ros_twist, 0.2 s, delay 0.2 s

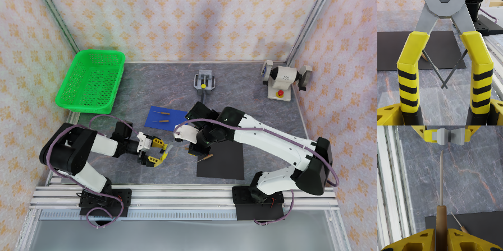R 133 -44 192, 4 42 -91, 98 -18 -4, 8. L 161 82 82, -17 -97 -19, -99 17 2, 60. Camera -187 -30 928, 49 0 -87, -2 -100 -1

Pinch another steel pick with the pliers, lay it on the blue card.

right_twist: {linear: {x: 0.218, y: -0.032, z: -0.045}, angular: {x: -0.21, y: 0.07, z: 0.30}}
right_gripper: {position: 0.000}
left_twist: {linear: {x: 0.000, y: 0.000, z: 0.000}, angular: {x: 0.00, y: 0.00, z: 0.00}}
left_gripper: {position: 0.060}
